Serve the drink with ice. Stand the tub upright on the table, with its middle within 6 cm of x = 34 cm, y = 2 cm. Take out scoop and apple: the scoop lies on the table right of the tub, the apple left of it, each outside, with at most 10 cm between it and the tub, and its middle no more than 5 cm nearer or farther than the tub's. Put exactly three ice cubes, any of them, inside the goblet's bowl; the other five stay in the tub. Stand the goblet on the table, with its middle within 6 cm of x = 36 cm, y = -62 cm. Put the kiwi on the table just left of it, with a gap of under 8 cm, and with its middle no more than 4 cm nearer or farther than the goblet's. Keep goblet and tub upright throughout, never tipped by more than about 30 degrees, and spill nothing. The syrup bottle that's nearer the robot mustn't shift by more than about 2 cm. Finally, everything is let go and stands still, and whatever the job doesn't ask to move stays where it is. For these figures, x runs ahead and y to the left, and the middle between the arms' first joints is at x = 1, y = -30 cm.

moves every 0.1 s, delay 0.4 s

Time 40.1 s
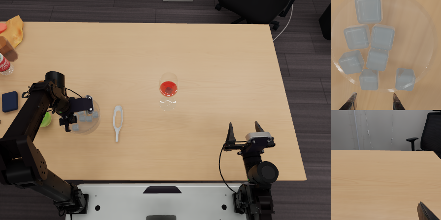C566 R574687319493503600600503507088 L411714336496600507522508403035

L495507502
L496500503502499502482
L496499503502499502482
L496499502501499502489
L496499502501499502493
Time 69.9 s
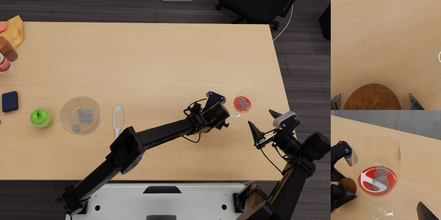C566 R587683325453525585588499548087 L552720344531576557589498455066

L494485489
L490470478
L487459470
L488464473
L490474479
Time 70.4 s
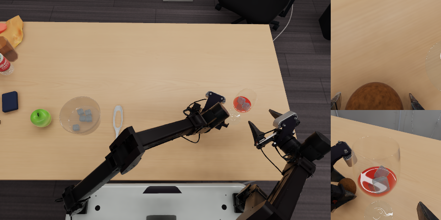C566 R588683325453524585588499548087 L551720344530576557589498455066

L492491490
L495499495
L498500498
L498500498
L498500498
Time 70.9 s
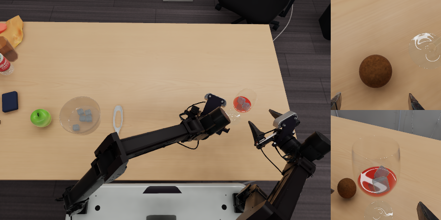C566 R588683325453524585588499548087 L547705334532575558589498454066

L499499498
L499499498
L500498499
hold
hold
hold
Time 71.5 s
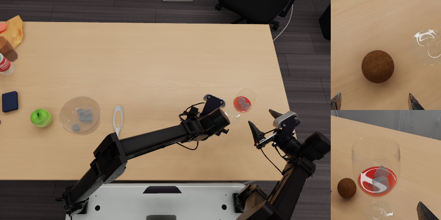C566 R588683325453524585588499548087 L546706333531576558589498455066

hold
hold
hold
hold
hold
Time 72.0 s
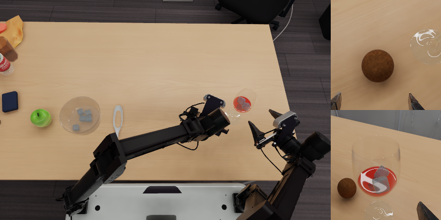C566 R588683325453524585588499548087 L546705333531576557589498455066

hold
hold
hold
hold
hold
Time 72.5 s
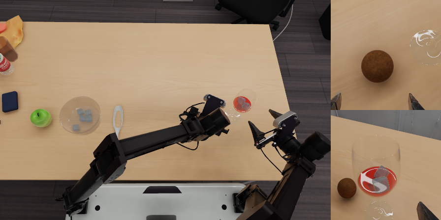C566 R588683325453524585588499548087 L546705333531576558589498455066

done
